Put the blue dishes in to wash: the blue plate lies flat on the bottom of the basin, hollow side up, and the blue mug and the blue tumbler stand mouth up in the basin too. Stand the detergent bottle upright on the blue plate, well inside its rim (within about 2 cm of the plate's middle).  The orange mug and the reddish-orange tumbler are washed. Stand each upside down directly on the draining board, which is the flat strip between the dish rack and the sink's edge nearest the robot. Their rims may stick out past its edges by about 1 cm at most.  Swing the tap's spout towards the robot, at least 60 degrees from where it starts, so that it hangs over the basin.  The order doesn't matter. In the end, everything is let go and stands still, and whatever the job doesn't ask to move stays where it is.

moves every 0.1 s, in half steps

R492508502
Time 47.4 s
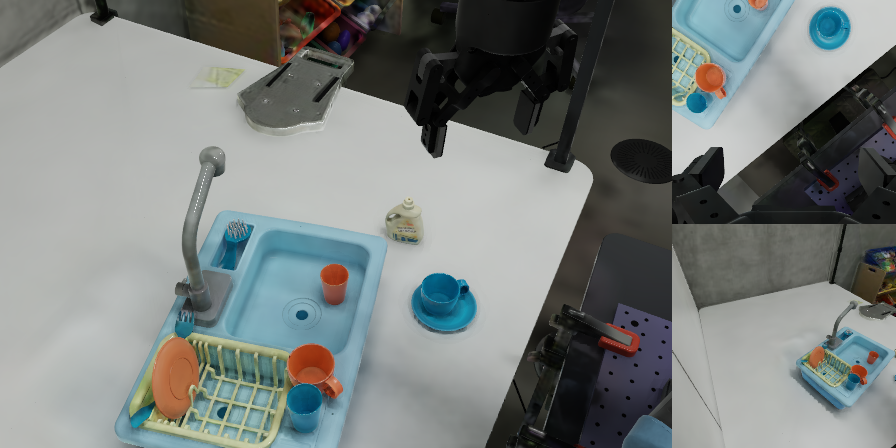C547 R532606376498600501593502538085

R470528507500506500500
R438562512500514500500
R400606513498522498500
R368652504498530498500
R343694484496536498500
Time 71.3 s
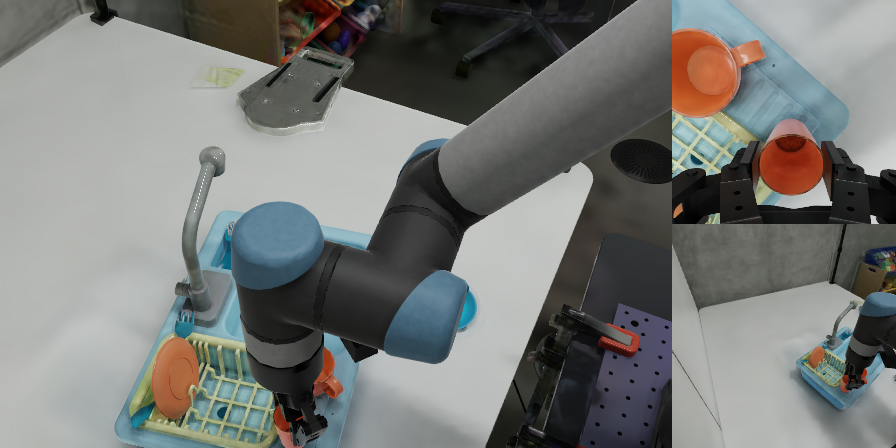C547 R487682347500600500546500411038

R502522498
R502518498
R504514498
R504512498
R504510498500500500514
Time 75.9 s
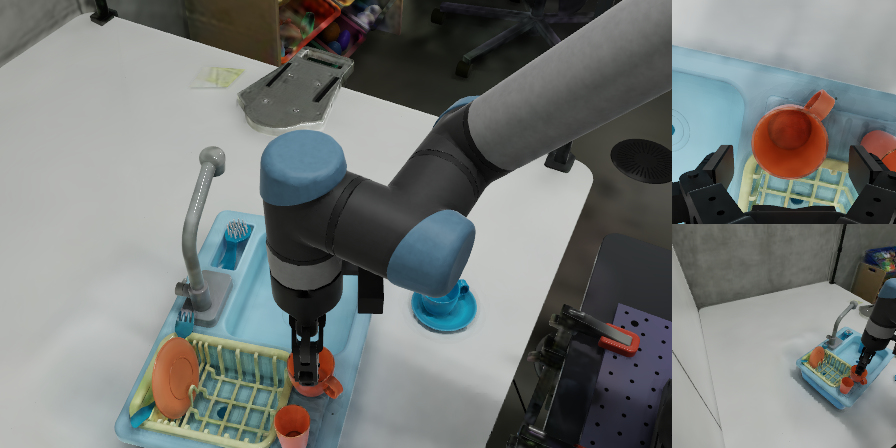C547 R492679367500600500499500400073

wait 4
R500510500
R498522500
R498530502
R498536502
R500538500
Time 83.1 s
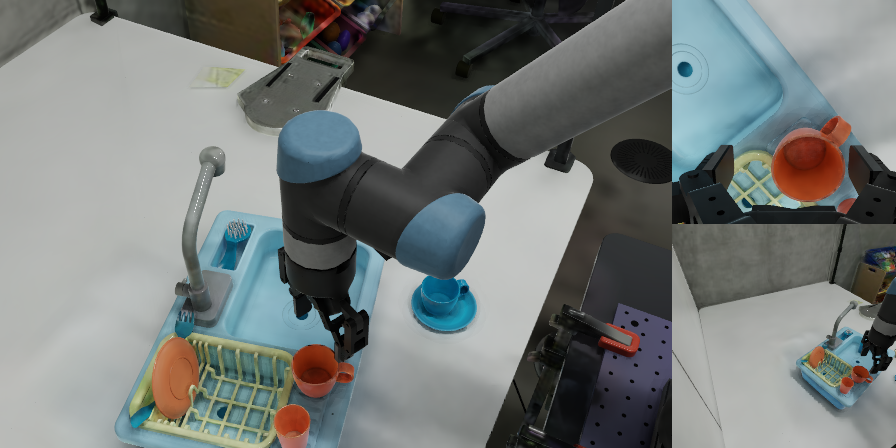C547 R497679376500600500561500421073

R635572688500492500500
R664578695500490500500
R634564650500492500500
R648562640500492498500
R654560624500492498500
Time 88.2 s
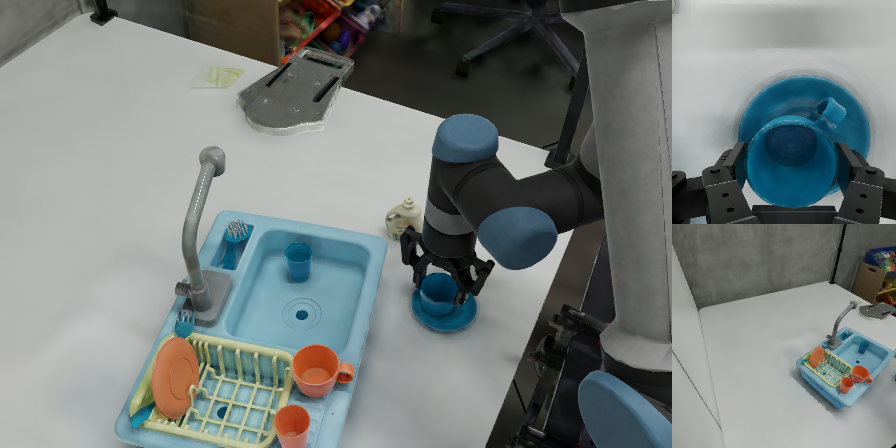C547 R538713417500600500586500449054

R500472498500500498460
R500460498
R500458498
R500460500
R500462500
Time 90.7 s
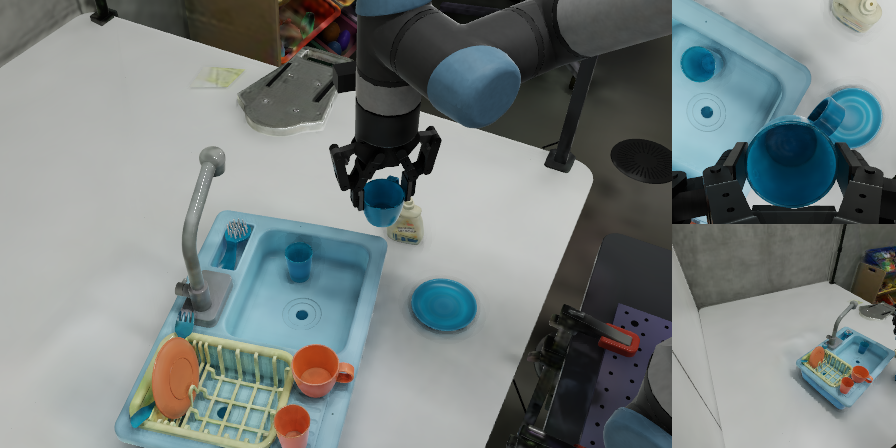C547 R514663417500600500596500529054

R486466494500484500490
R492484498500492500490
R496492502
R496496502
R498498504
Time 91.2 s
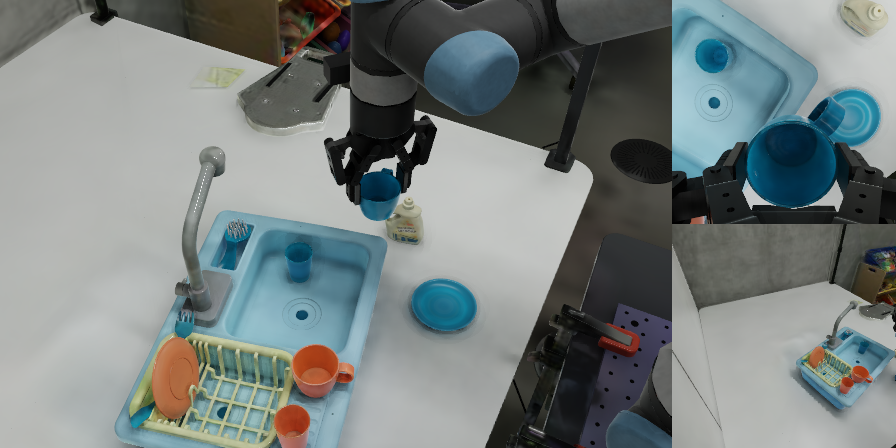C547 R513660416501600500594500534054

hold
hold
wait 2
R490522500500492500490
R466570501500472500490
R436636496500446500490
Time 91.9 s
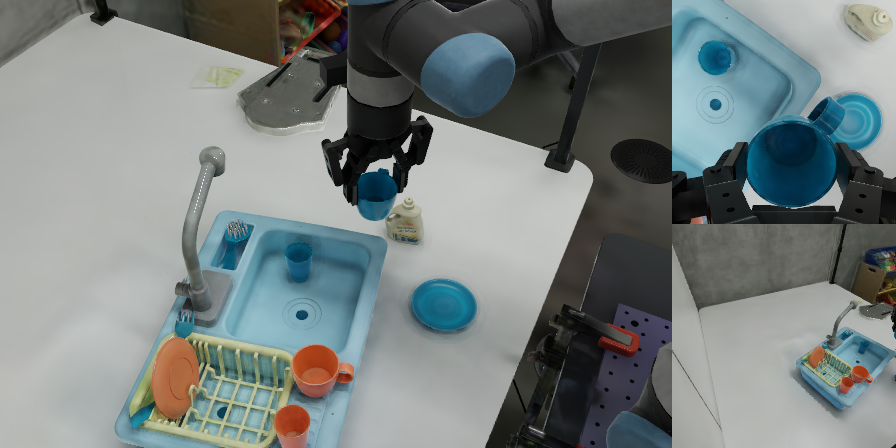C547 R511662416500600500592500538054

R414694484500424500490
R409724473500414500490
R423702466498422500490
R449650469498444500490
R471596475498464500490
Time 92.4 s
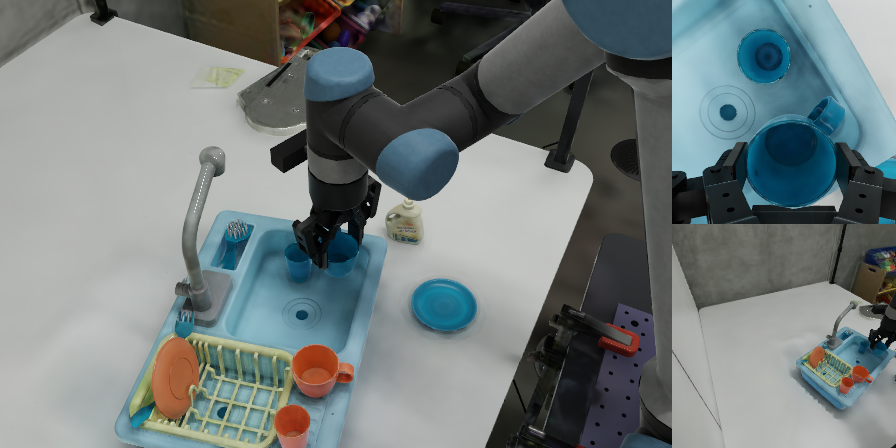C547 R499690414500600500572500569054

R485554482498482500490
R494528488500492500490
R498514492
R500508494
R502506494
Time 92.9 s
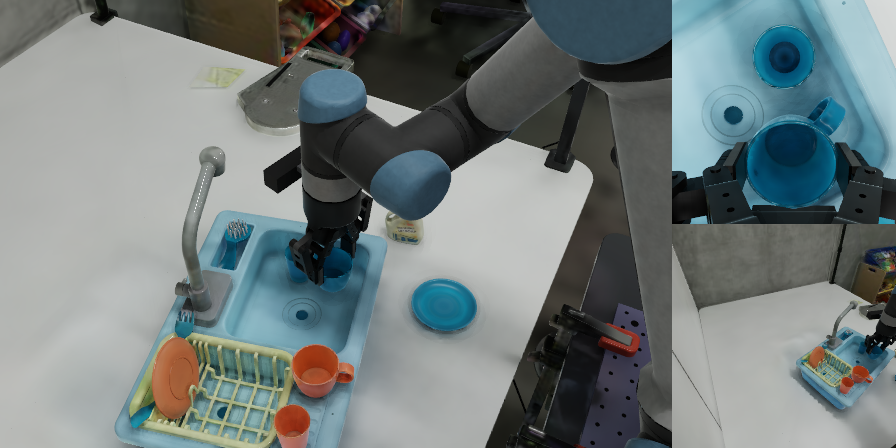C547 R498694413500600500568500573054

R502504496
hold
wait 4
R500510502
R500522502
R500534502
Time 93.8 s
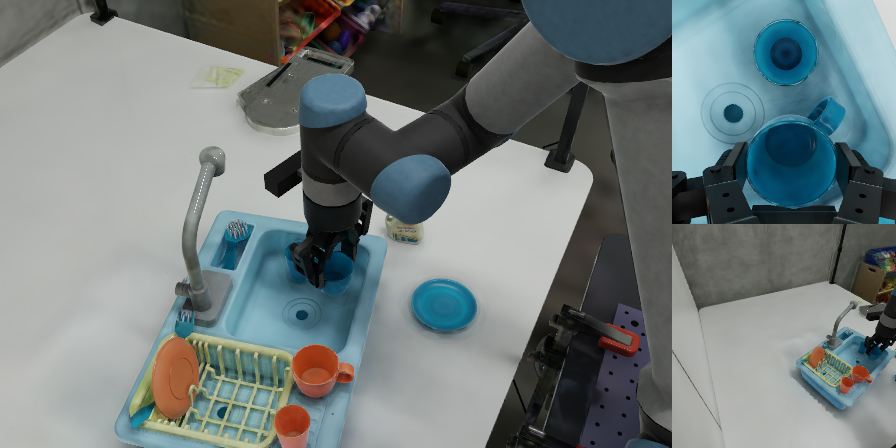C547 R498696412500600500568500573054

R500534502
R500528502
R500522500
R500520500
R500522500
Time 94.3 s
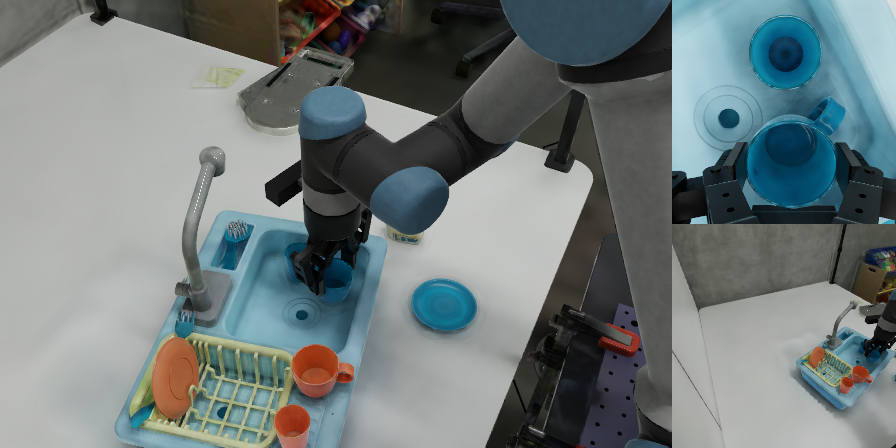C547 R498700412500600500568500573054

R500522500
R500522500
R500518502
R500514502
R500508502
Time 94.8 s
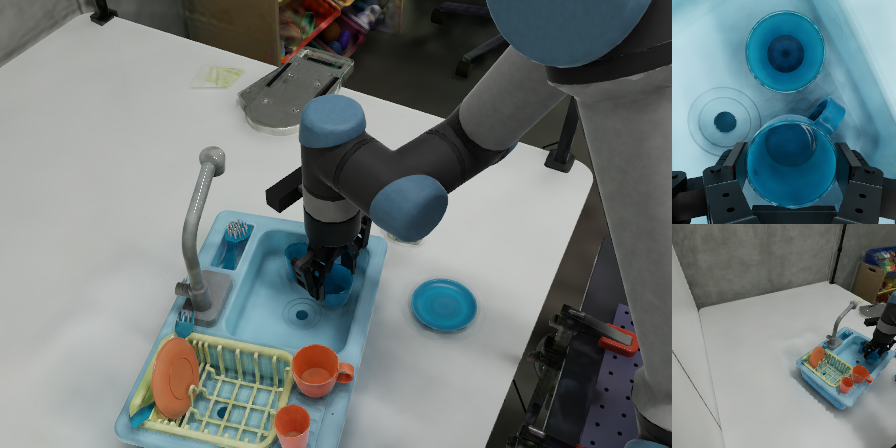C547 R498703412500600500568500573054

R500506500
R500502500500500500514
R500502502500500500513
R500500502500500500513
R500500502500500500513
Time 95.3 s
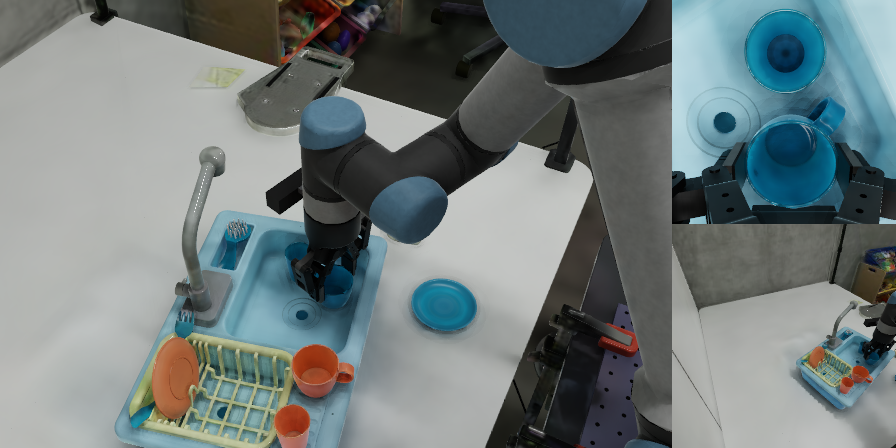C547 R498703412500600500568500573061

R500488502500500500512
R500474502
R500464502
R498454502500500500518
R498448502500500500518
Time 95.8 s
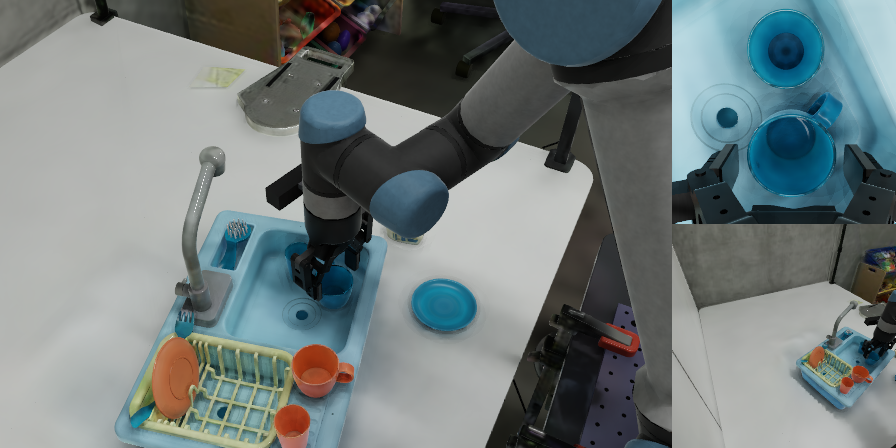C547 R498700412500600500568500573067

R498444504500500500518
R498444504500500500518
R498448504500500502506
R498454504
R498464504
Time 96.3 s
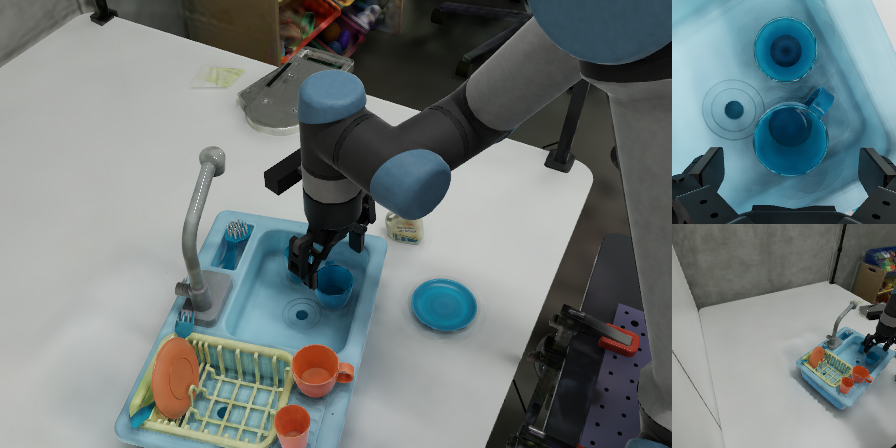C547 R498694412501600499568500573085

R498474502
R498482502
R496486502
R496490502
R498490502
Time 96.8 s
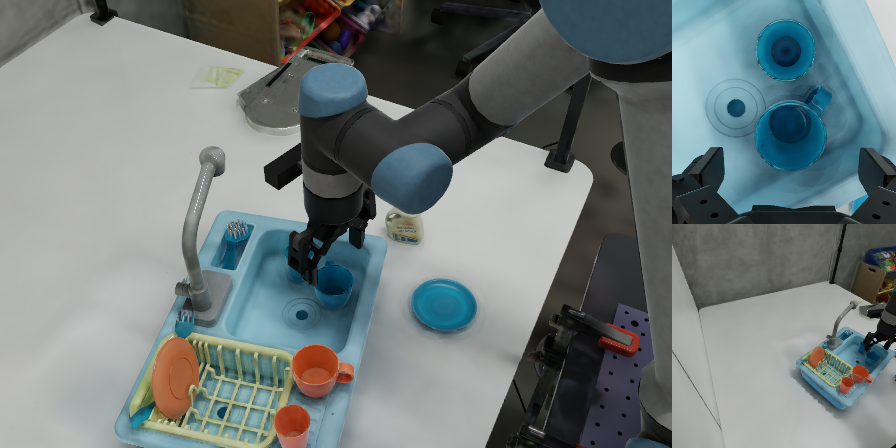C547 R498692412500600499568500573085

R498492502
R498494502
R498496502
hold
hold
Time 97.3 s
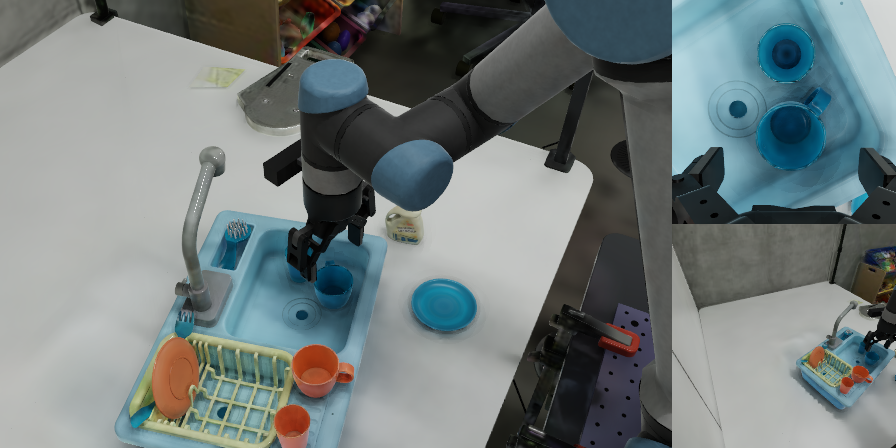C547 R498691412500600500568501573085

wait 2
R526506505
R588516513500498498500
R671526517
R746534505
R714528500
R733528475502498500500
